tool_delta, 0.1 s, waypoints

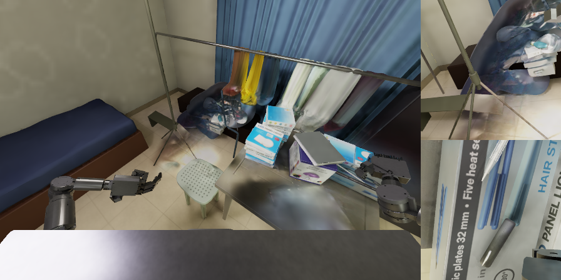R 775 621 368, 17 98 11, -88 20 -42, 41, tips -59 -66 137, -69 -114 135, -44 -131 134, -6 -90 64. L -382 688 389, -31 47 82, 94 7 32, 129, tips -61 47 147, -95 192 126, -74 219 119, -11 105 32. Base. Camera 746, 0 72 69, 100 0 0

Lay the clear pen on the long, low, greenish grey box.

R508534474499503500526t500507504i495491505m495490505r500500500 L501500500499500500500t500500500i500500500
